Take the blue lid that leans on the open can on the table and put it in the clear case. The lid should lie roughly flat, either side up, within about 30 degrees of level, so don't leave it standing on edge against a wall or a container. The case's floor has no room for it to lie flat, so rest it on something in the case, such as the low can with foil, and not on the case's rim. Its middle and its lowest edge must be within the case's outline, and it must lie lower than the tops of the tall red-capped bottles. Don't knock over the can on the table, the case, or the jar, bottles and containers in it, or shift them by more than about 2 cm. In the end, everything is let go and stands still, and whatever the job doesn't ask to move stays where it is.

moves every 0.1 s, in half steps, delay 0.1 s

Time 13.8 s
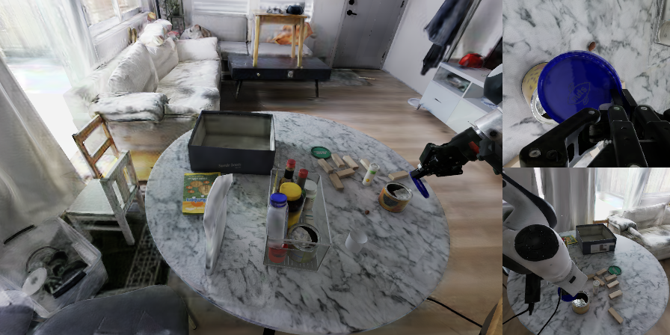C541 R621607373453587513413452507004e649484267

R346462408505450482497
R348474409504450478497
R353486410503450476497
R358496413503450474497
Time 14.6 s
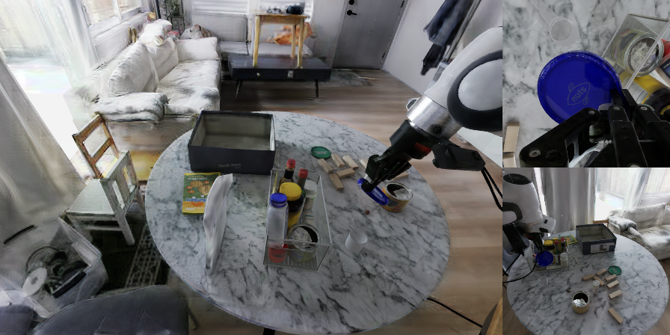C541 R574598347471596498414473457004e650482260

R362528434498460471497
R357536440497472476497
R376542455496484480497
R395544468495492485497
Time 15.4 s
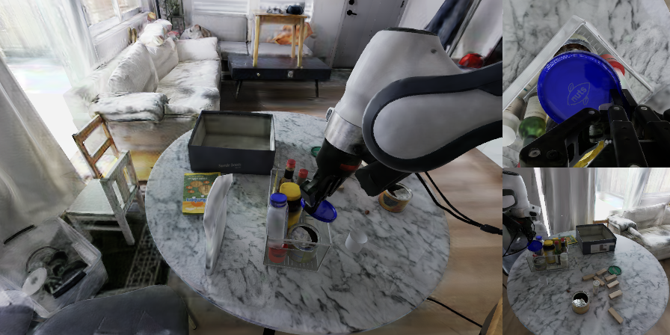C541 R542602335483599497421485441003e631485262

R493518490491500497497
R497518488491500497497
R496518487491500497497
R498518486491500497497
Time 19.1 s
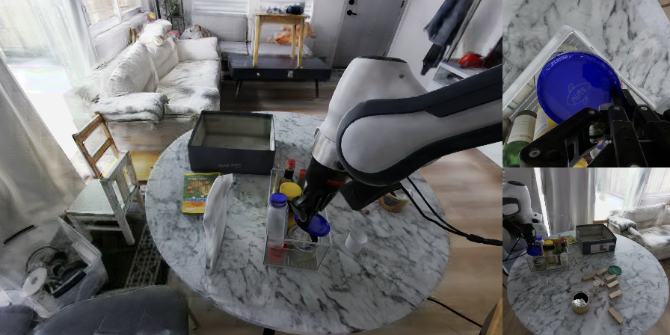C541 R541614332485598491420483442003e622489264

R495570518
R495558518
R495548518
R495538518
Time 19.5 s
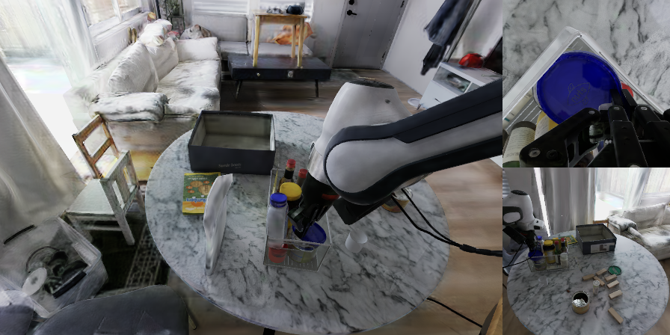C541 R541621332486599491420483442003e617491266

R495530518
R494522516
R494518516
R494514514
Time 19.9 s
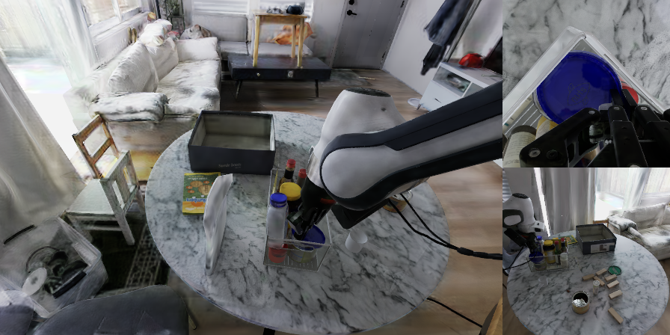C541 R541623333486599491420483442003e616492266

R494514514
R494514514
R495514512
R497510509
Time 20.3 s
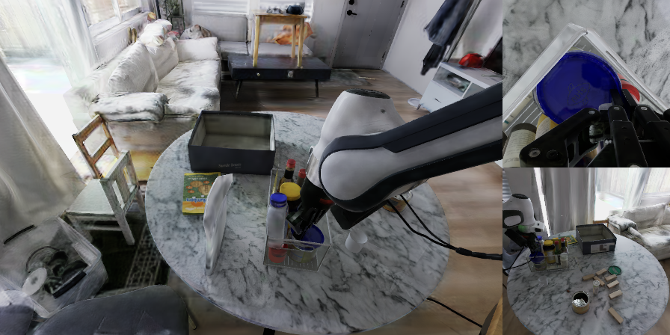C541 R540624334485599492420484442003e615493267

R498506507
R497500505
R497496503
R496496501
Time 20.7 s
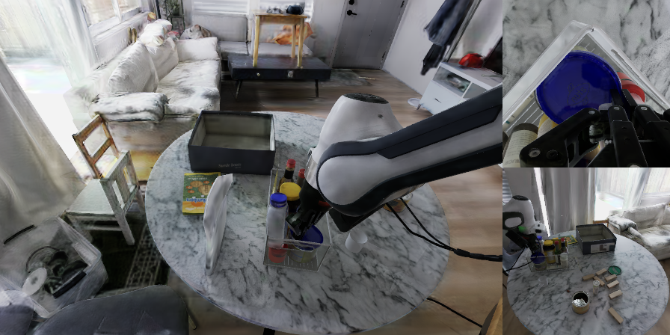C541 R540625334485599493420484442003e614493267

R498496501
hold
hold
hold
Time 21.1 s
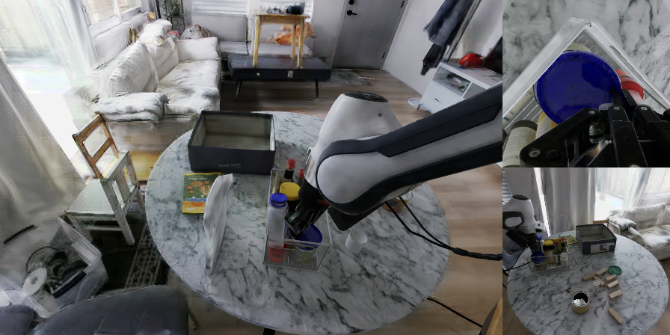C541 R540625335485599494420484441003e614493267

hold
R501500498498500501514
R501500498498500501508
R501500498498500501508
hold
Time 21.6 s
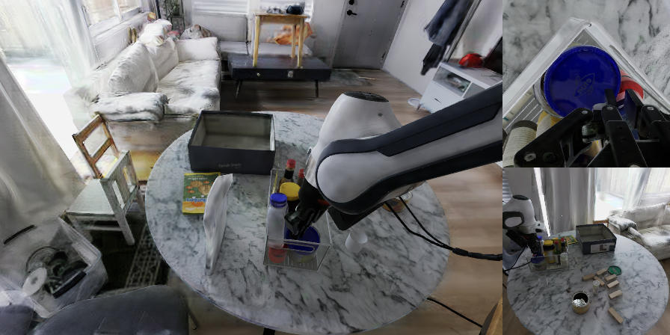C541 R540625335485599493420484442011e614493267

hold
hold
hold
hold
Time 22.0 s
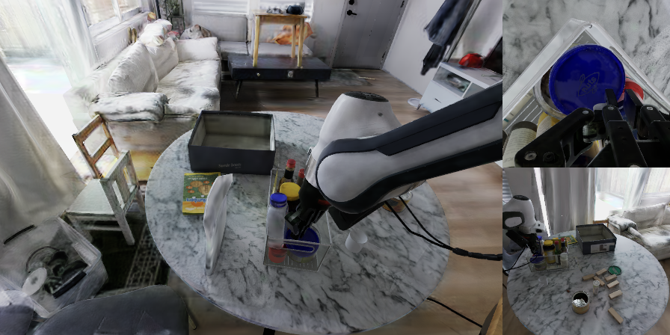C541 R540625334485599493420483442012e615493267

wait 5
R503478503
R507458504
R517416509
R531376514
R547348517
R555334517
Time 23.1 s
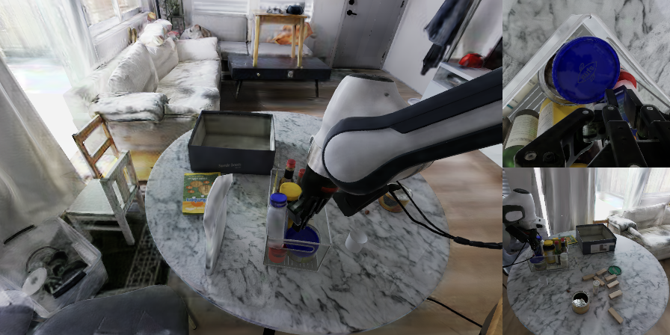C541 R541613337484598492422483440012e621490266

R546378507501506498500
R535428500501506498500
R521474494503506495500
R515504494502506493500
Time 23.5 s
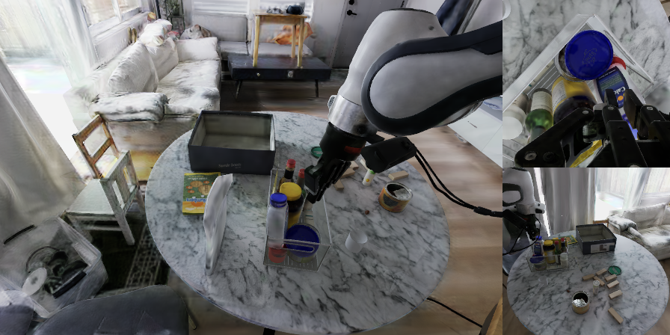C541 R545596339482598491422480440012e631485263

R515514494502504493500
R513512494502504493500
R507508496503504495500
hold
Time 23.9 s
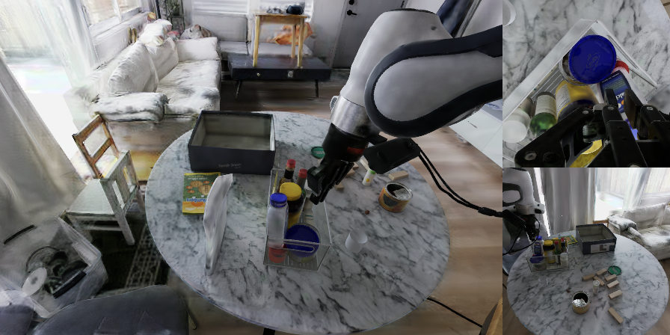C541 R547598338485599492421483441012e632485263

hold
hold
R501496504
R501496504
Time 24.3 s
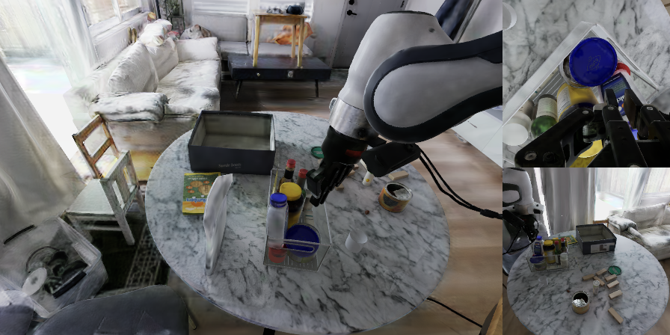C541 R547598338486599492420484442012e632485263

hold
hold
hold
hold
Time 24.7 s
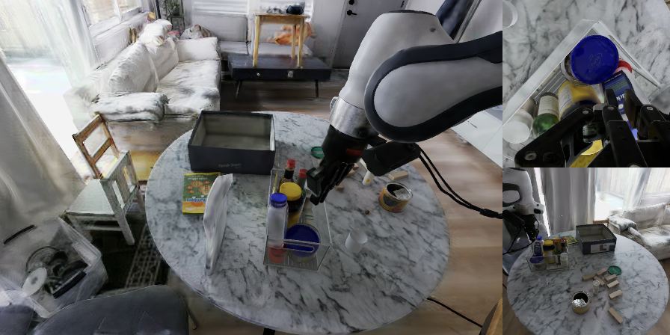C541 R547598338485599493420484442012e632485263

hold
hold
hold
hold
hold
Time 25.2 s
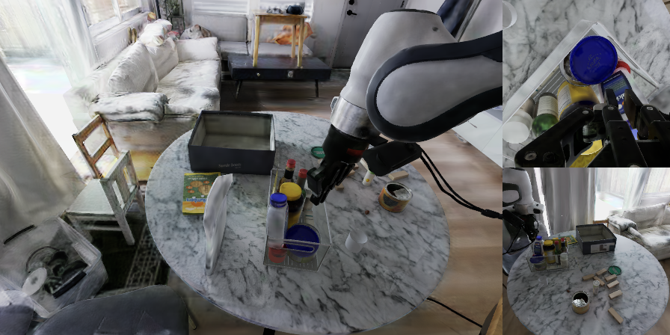C541 R547597338485599493420484442012e632485263

hold
hold
hold
hold
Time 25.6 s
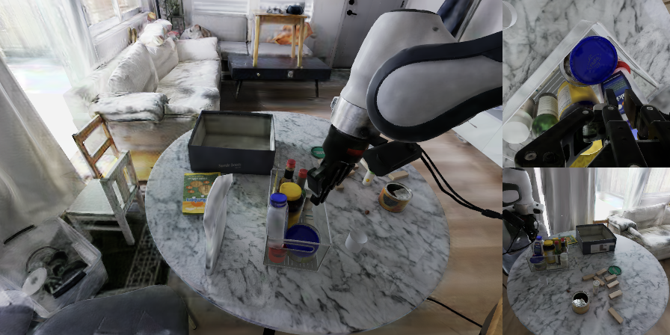C541 R547597338485599493420484442012e632485263

hold
hold
hold
hold
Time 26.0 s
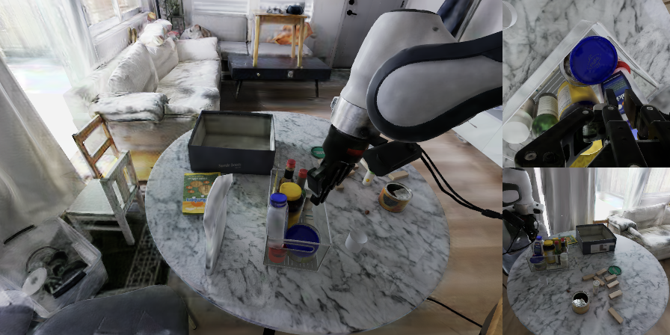C541 R547597338485599493420484442012e632485263

hold
hold
hold
hold
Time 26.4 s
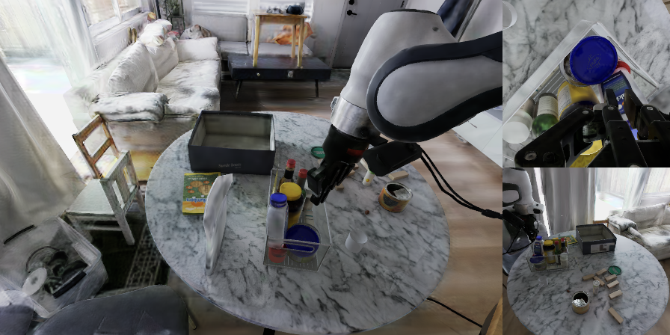C541 R547597338485599493420484442012e632485263

done
